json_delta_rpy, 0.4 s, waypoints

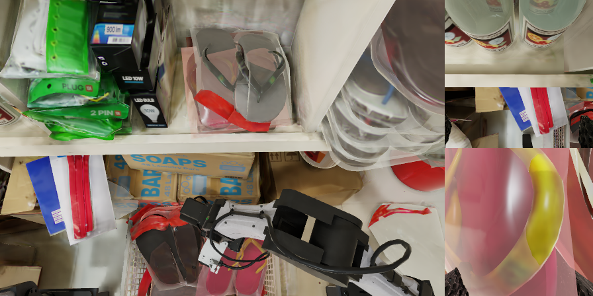R 166 -22 190, -1 -6 -100, 43 90 -5, 66. L 277 416 639, 47 -1 -88, -1 -100 1, 94. Camera 58 -2 1060, 40 -2 -92, -2 -100 1

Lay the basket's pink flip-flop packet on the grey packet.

{"right": {"position": {"x": -3.1, "y": -2.7, "z": -10.4}, "rotation": {"roll": -0.4, "pitch": 1.0, "yaw": -0.5}, "grip": 0.27}, "left": {"position": {"x": -0.1, "y": 0.0, "z": 0.1}}}
